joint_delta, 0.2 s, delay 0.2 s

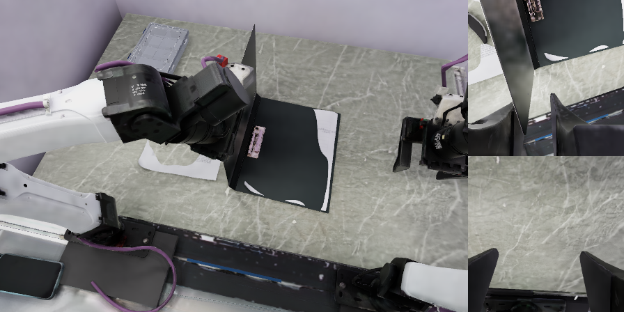R joints -8 78 60 -54 -3 -9, 258 -337 123, 32 2 -95, 3 -100 -1, 89. L joints -60 72 70 -56 -19 -41, 176 72 208, 54 -27 -80, -27 -95 13, 24. Camera -107 -7 717, 46 10 -88, 21 -98 0

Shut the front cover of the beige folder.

R500500500500500500501 L387559480652286601500
